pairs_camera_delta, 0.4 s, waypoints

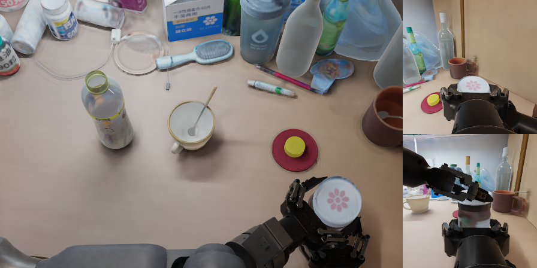R 230 135 921, -1 -81 58, 100 -1 1, 81. L 240 110 858, 75 -32 57, 57 75 -33, 85. Camera 941, 0 -40 -91

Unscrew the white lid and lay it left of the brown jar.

R: position x=+1 y=+0 z=+0 rotation rx=-0.1 ry=+0.0 rz=+0.1 grip=-34 | L: position x=-46 y=-18 z=-10 rotation rx=+0.1 ry=+0.1 rz=-0.1 grip=-41
